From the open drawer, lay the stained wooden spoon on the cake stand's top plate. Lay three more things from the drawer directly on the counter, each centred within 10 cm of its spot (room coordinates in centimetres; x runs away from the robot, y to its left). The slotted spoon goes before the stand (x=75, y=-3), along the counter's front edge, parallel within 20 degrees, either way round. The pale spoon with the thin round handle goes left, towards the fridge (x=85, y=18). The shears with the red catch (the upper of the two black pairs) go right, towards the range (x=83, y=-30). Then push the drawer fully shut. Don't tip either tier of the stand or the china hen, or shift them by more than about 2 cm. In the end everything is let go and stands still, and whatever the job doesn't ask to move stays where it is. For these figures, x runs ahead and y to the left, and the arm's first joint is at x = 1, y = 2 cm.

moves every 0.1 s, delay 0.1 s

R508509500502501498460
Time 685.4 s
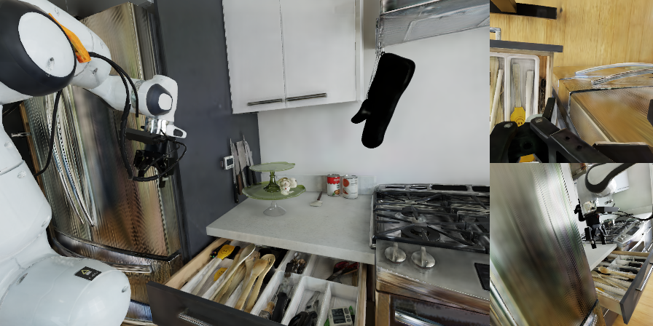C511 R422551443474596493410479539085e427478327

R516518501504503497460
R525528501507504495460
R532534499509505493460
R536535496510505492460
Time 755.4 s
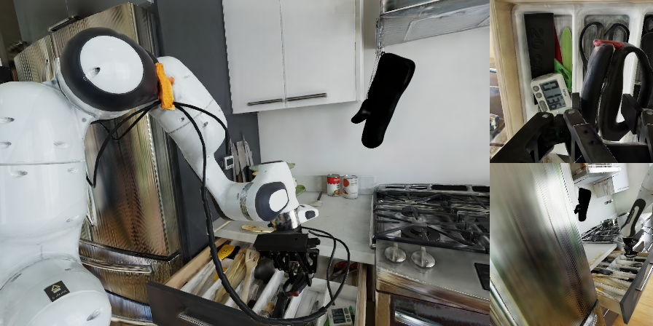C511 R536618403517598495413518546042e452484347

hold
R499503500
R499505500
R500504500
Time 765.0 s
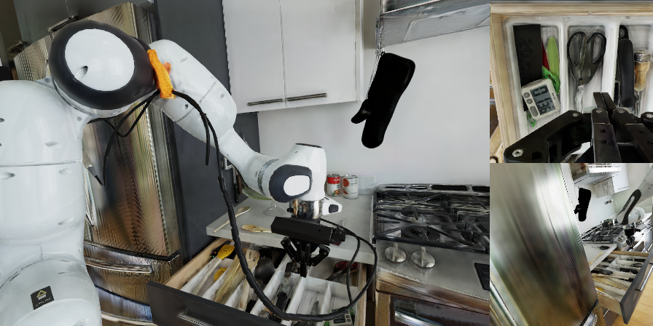C511 R536610398494600501412494547000e453483343

R457499463501498497500
R457499463500498497500
R457499463500498497500
R458500464500499497500
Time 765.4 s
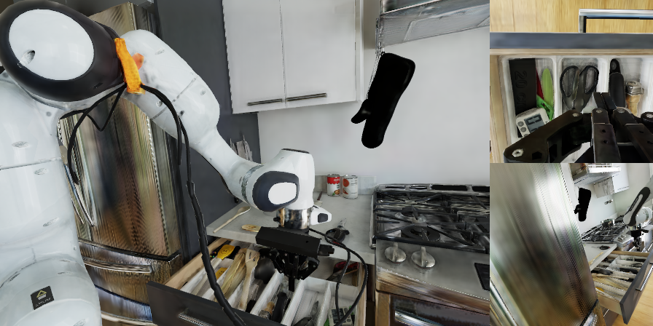C511 R526611387493600498411495545000e446480335

R459501463501499497500
R460502463501499496500
R461505463501499496500
R461509465501499496500
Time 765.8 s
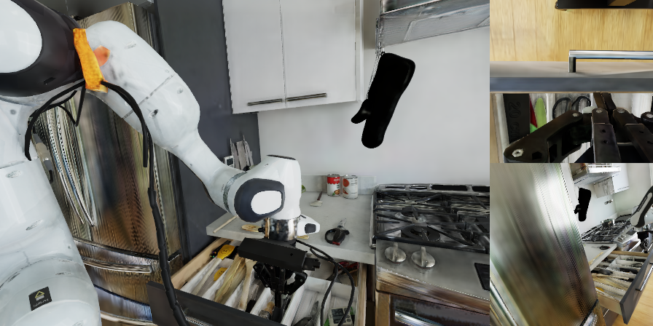C511 R517613376493600495411496545000e439479328

R464516468501499496500
R467523472501499496500
R473531478501499496500
R478537483501499497500
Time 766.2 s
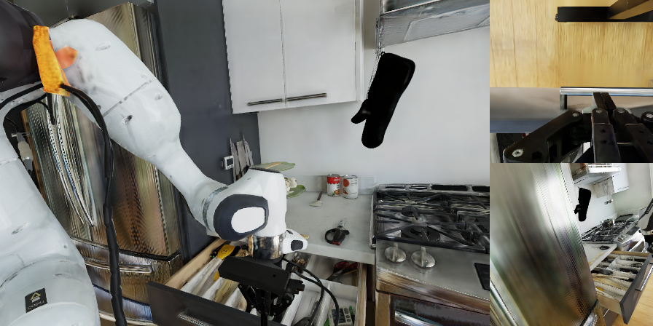C511 R508619367494600493411497545000e434478324

R485540489502499497500
R491540493
R495533496
R498529499
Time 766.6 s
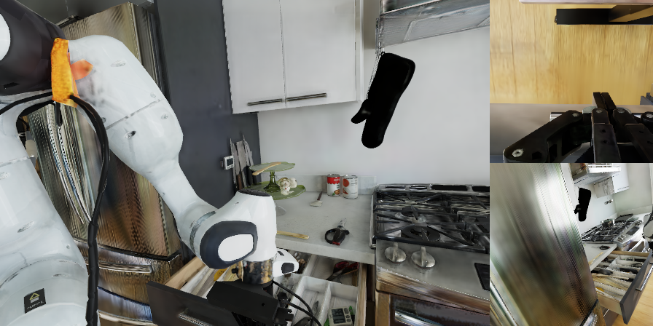C511 R503629364495600493411499545000e438478327

R499525501
R500522503
R499516504
R499514504
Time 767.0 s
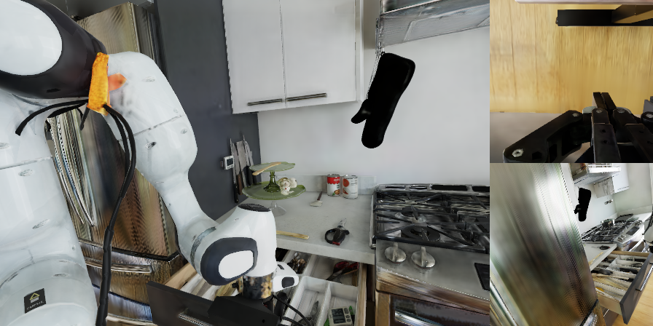C511 R503636363495600492410499545000e445480332

R500511505
R501510505
R501510505
R502510505
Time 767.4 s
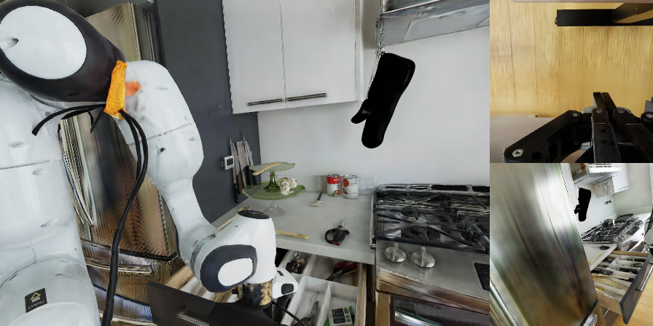C511 R503640363495600492411499545000e448481335

R502510505
R502507505
R502504505
R501502505502498498500
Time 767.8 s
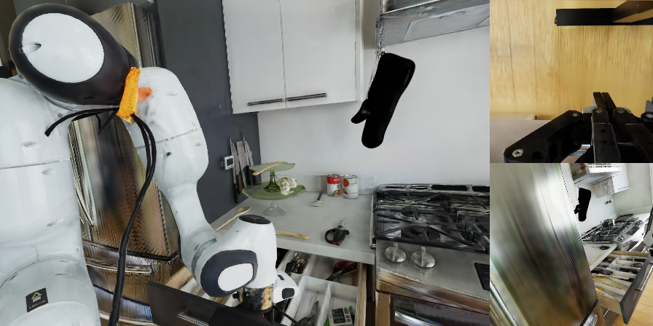C511 R503642363495600492411499545000e451482338

R501500505502498498500
R500500504502498498500
R500499504
R500500503
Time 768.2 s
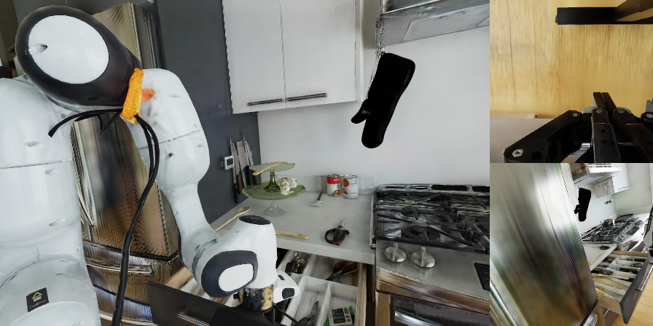C511 R503643364496600493411500545000e451482339

R498500501
R497500500
R497500499
R497500499
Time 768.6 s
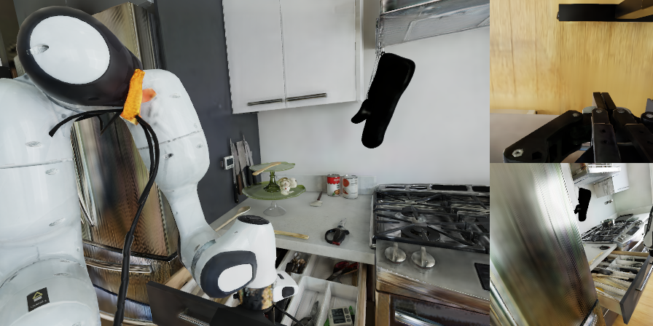C511 R504643364497600494410500544000e451482339

R501499505
R504499510501500500500
R507499515502500499500
R510499519
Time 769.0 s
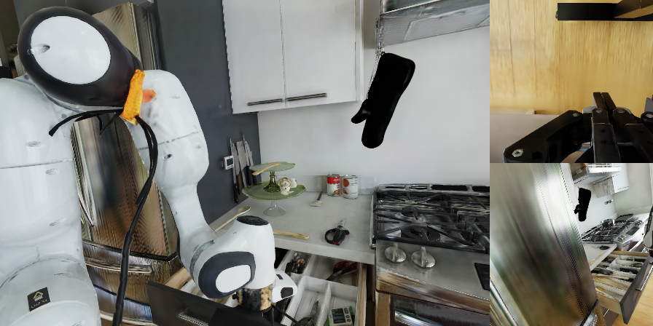C511 R503643365497600495410500544000e451482339

R514499524502500499500
R517500528503500499500
R521502535503500499500
R525502543504499498500
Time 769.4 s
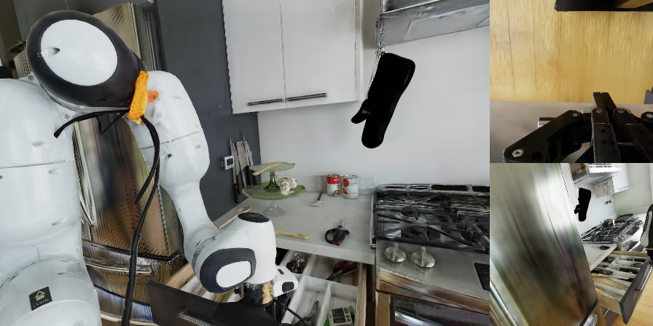C511 R505642370498600497410499544000e452482341

R531501552505499497500
R534500558506499496500
R535500561506499496500
R535500561506499496500
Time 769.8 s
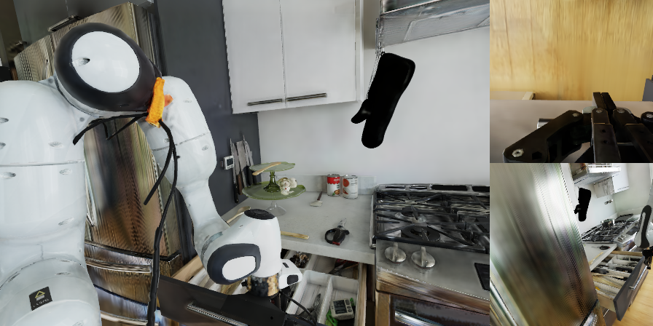C511 R510643379499600502410499545000e454484345

R535500560506499496500
R534500559506499496500
R533500558506499496500
R533500557507500497500
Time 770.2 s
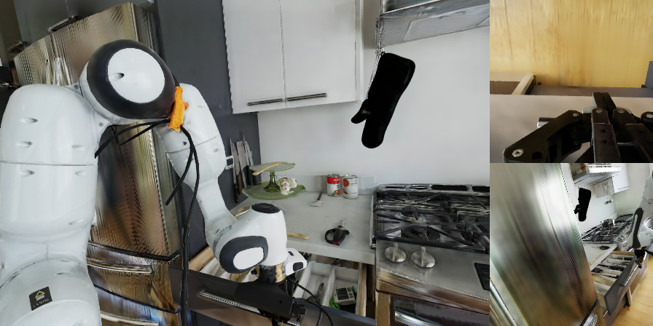C511 R517643393503600506410500544000e458487351

R533500558507500497500
R533500558507500497500
R533500558507500497500
R533499559507500497500
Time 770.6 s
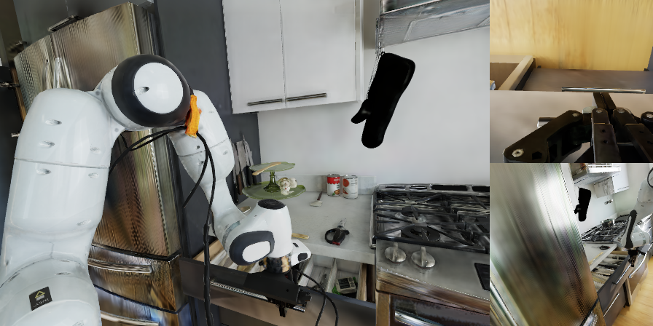C511 R523643405505599512410500544000e462491355

R533499559507500497500
R533499559507500497500
R533499560508501497500
R533499560508501497500
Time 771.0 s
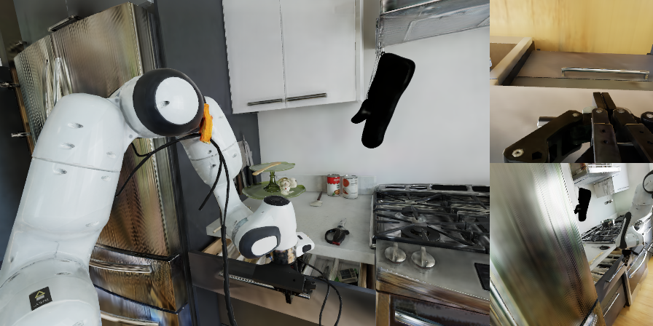C511 R529643418508598516410500543000e466495360

R534499560508501497500
R534499561508501497500
R533499559508502497500
R531499555508502497500
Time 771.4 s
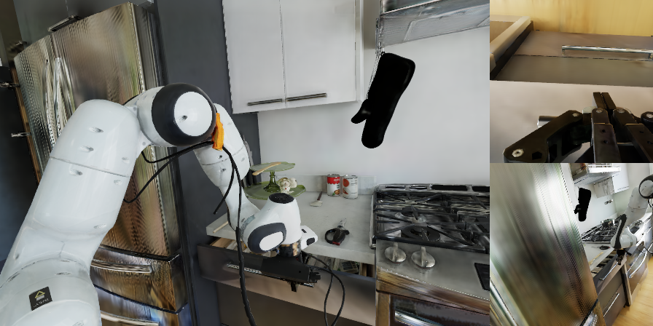C511 R536643430510597522409500542000e470499364

R526499546507502498500
R523499540506503499500
R520499534505503499500
R517499530504503500500
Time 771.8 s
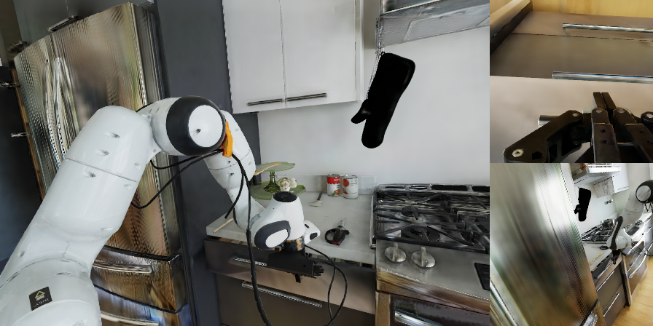C511 R541643441513596526409501542000e473504367

R513499526504502500500
R511498525503502500500
R510498524503502500500
R510498524503502500500
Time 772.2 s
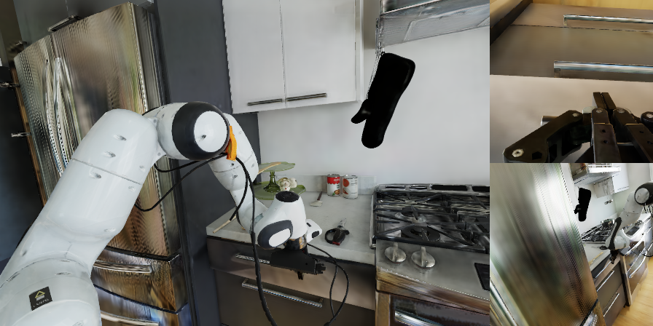C511 R544643444514595528409501542000e474506369

R510498524503502500500
R510498523503502500500
R510498523503502500500
R509498521503502501500
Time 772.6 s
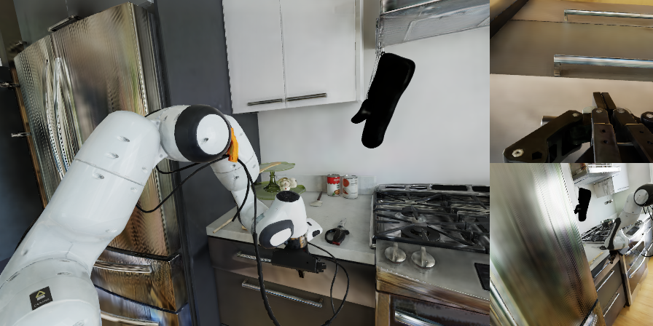C511 R545643447514595529409501542000e475507370

R508498519503502501500
R506497517503502501500
R505497515502502501500
R505497514502502501500
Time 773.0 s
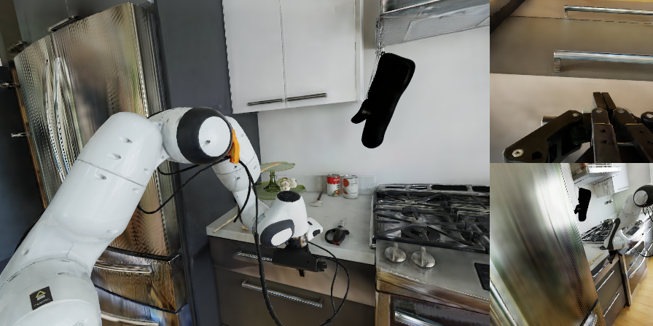C511 R546643448515594529409501542000e475508370

R505497514502502501500
R504497513
R504497511
R502497508
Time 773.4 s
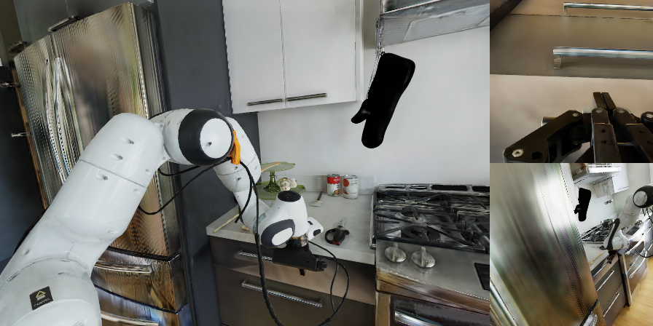C511 R547643450515594530410501543000e476509371

R501497505
R500498502
R500498502
R500498502
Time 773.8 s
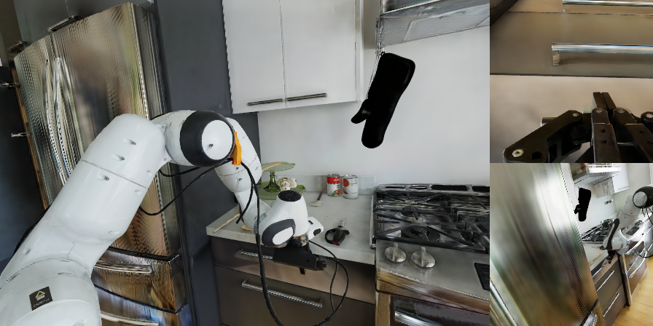C511 R547643451515594531410500544000e476509371

R500498502
R494497491
R489495480
R483491468499499500540
R478487456498499500540
R473478448496499501540
R470469444495498501540
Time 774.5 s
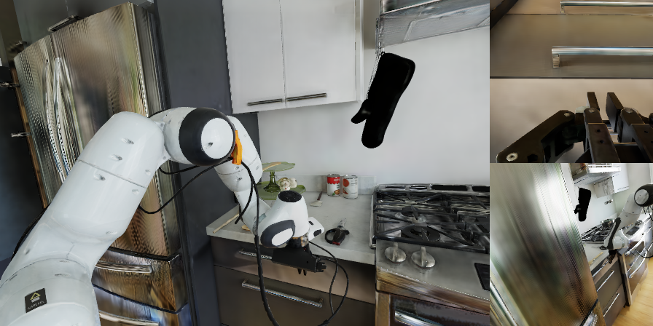C511 R546642448514594532411498545016e476507368

R470460448494498502540
R469454450492497503540
R471455453491498504540
R474457455491499504538
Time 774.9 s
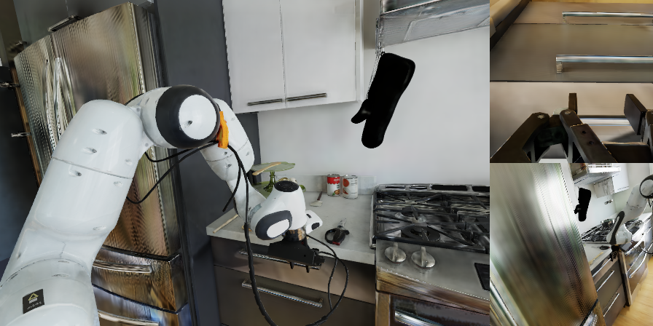C511 R542632441513595529410499544052e470498362

R475464458491499504529
R475470461492500504520
R477478464492500503512
R479483466493500503500
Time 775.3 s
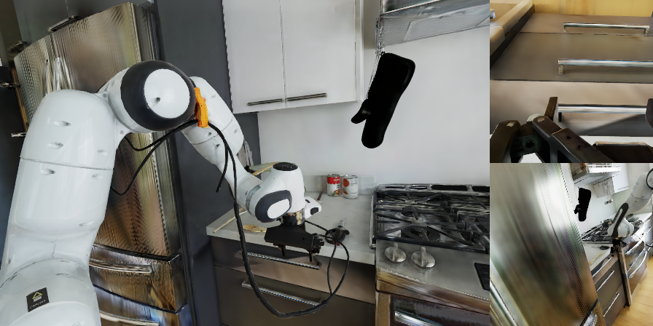C511 R540620435511596525410499543084e462491356

R480488469494500503500
R482492472495500503500
R484497474495500502500
R485500476495500502500
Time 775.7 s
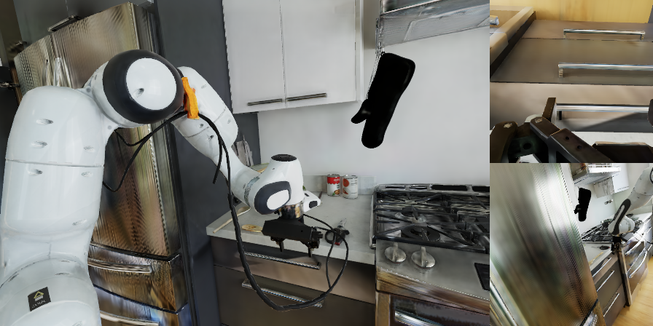C511 R538615433510597523410499543085e459488353

R485502477496500502500
R486503478496500502500
R486503478496500501500
R486502479496500501500
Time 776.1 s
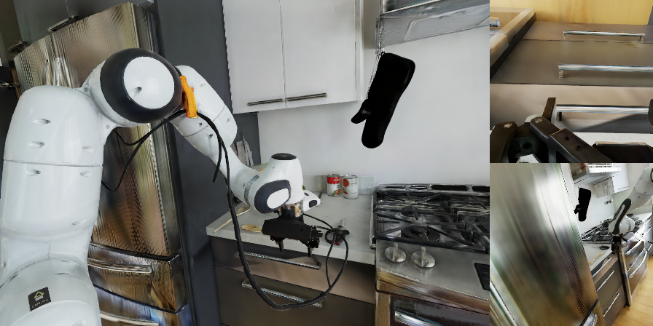C511 R538615432510597522410499543085e458488353

R487501481497500501500
R490500487
R494500492
R498500497
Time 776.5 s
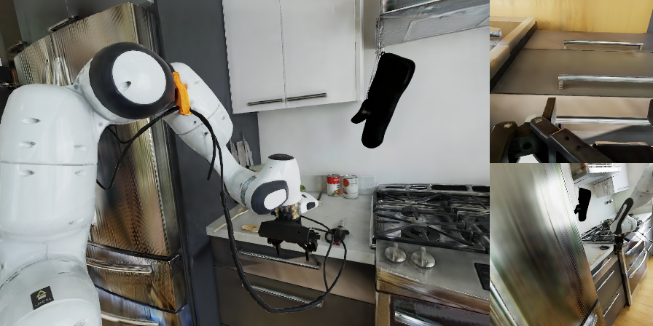C511 R535615427509598519410500543085e456487351

hold
R502502502
R502502502
R502502502
R502502502
R502502502
R502502502
R502502502
R502502502
R502502502
R502501502
R503501503
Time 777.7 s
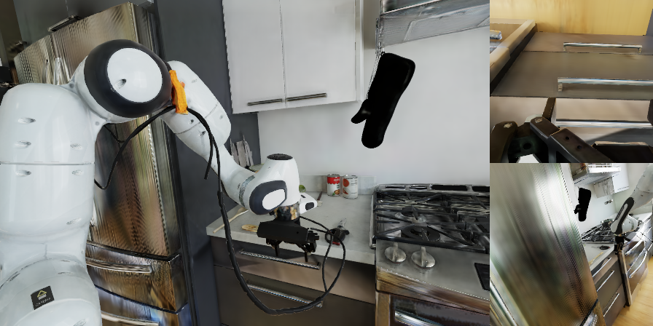C511 R534615426509598519410500543085e456486350

R503500503
R503500503
R502500502
hold
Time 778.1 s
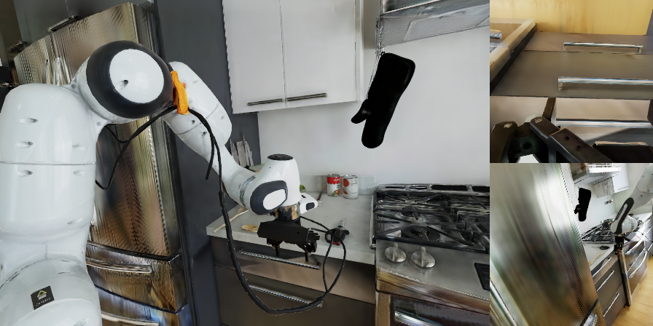C511 R535615427509598519410500543085e456486351

hold
hold
hold
hold
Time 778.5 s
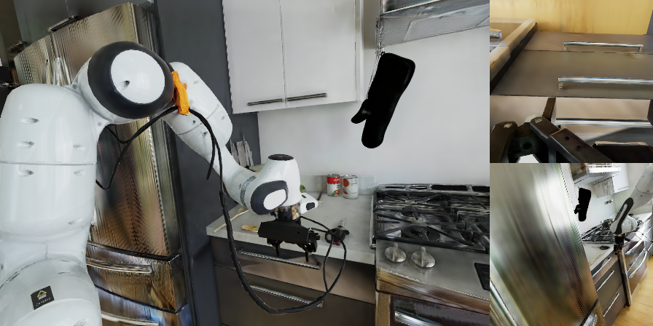C511 R535615427509598519410500543085e456486351

hold
hold
hold
hold
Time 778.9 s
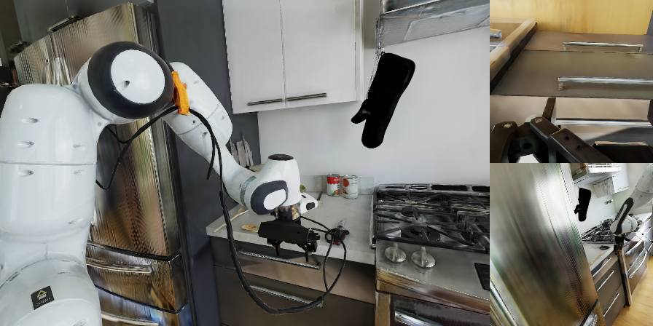C511 R535615427509598519410500543085e456486351

hold
hold
hold
hold
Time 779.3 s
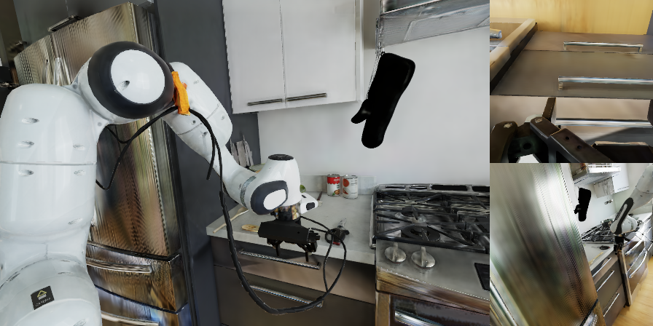C511 R535615427509598519410500543085e456486351

done
